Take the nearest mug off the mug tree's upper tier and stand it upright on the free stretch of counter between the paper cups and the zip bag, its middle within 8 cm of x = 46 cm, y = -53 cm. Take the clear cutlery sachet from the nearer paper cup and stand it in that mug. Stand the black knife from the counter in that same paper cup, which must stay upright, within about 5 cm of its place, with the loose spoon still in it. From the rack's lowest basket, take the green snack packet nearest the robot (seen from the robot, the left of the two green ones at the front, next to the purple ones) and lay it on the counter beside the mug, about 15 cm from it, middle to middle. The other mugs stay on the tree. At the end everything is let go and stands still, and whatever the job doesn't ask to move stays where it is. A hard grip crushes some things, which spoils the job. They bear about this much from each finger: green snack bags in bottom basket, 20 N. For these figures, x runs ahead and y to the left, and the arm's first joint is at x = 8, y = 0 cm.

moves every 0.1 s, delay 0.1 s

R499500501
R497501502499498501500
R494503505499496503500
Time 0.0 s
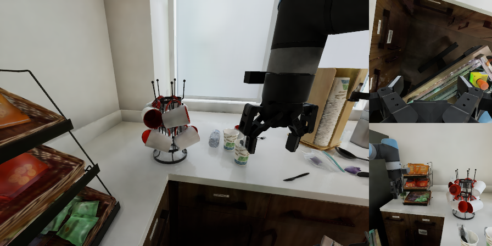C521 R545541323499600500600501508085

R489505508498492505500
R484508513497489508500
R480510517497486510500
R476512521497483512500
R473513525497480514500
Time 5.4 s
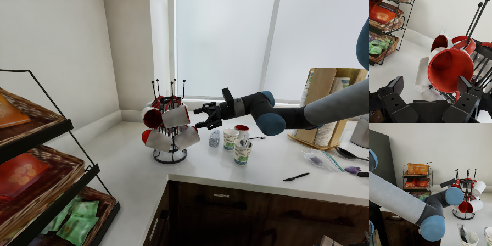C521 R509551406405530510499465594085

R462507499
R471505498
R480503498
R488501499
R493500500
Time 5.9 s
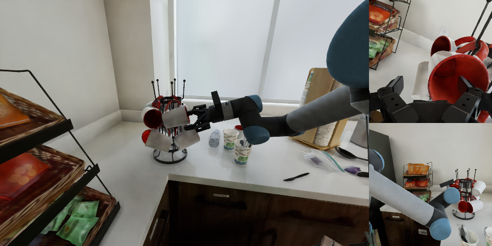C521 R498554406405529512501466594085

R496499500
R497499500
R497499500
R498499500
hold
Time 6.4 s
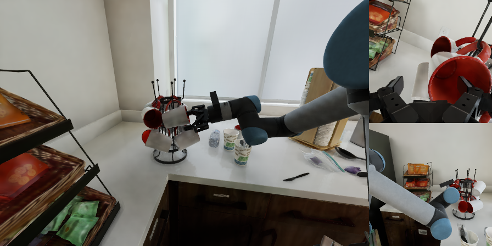C521 R498554406405529512501466594085

hold
hold
hold
R500500500500501500460
R500500500500501500460
R500500500500501500460
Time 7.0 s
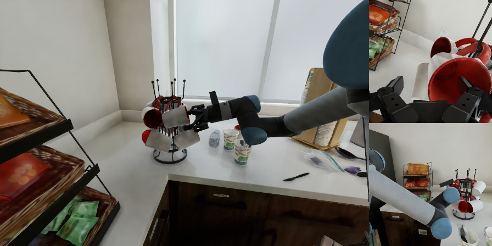C521 R497553406405529512501465594085

hold
R500501499500500500460
R500501499500500500460
R500500499500500500460
R500500500500500500460
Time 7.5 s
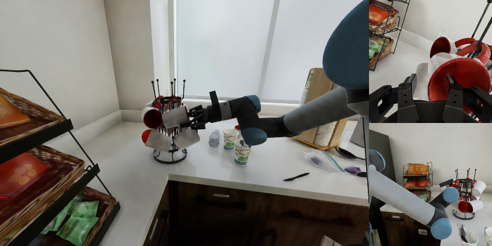C521 R497553406405529513502465594042

R500500500500500500461
R500499500500500500473
R500499500500500500487
R501499500500500500494
R499489495493502500494
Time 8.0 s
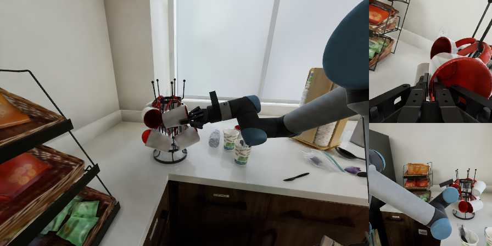C521 R497553406405529513502465594006

R497479490487505501494
R495471487480507501494
R493466484476509501494
R492465484474509501494
R492465484473509501494
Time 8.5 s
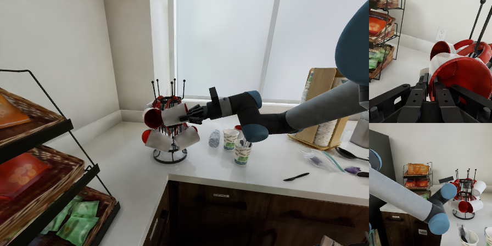C521 R496547403406530513508482598006

R492464486472509501494
R492464487472510501494
R491462489472510501494
R491461491472510501494
R490458493472510501494
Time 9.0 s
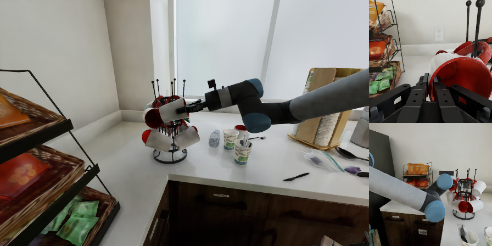C521 R493538400407533513518512598006

R490457494473509501494
R490451496474509501494
R490447497475509501494
R492436496481507501494
R494427494488504501494
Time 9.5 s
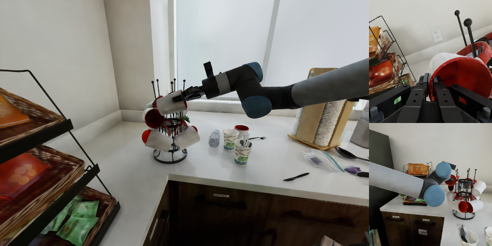C521 R491527399407535512526537589006

R499421490493503499494
R504419486496503497494
R518425480495505491494
R530432474494508486494
R541440477492511481494
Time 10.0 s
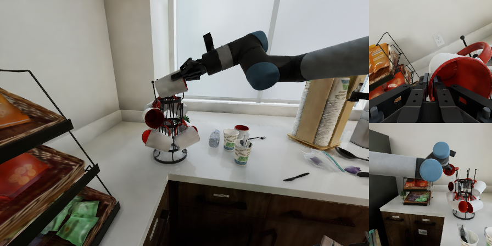C521 R491506396409539513531545584006

R549446481492512477494
R553450495491513475494
R555452507491514474494
R556452519490514473494
R556453528490514473494
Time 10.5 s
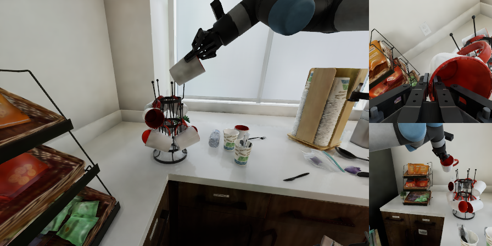C521 R506489393424563519553543573006

R556454534490514473494
R556455537490514473494
R543466529492511480494
R530477520495508486494
R518487511497505492494
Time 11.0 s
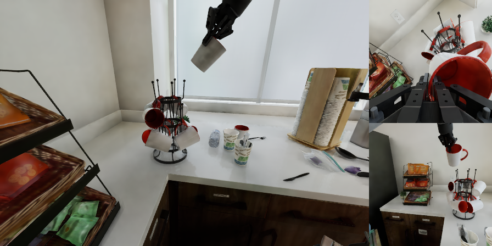C521 R520478402444580520571534562006

R510493506499502496494
R506496503
R504497502
R502498501
hold
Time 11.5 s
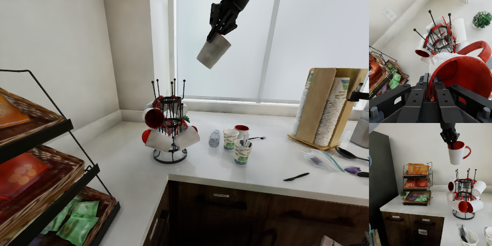C521 R523476404449584520574531559006

hold
hold
hold
R504508506500501499494
R518530524499503496494
R541563549498506491494
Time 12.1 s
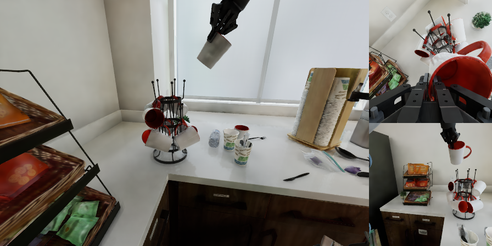C521 R524476405449584520575531559006

R569603573496510485495
R562592564497509487495
R586623573495511482495
R568595553496508487495
R593627557494510482495
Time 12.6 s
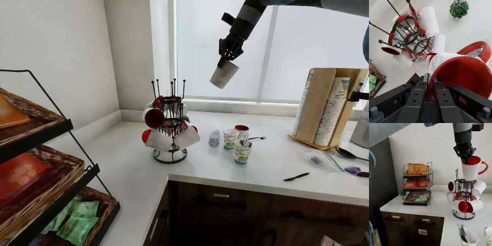C521 R543504424464591521584522550006

R574599541495508486495
R600631540493510482495
R579602528494508486495
R603631522492509482495
R580601513493507486495
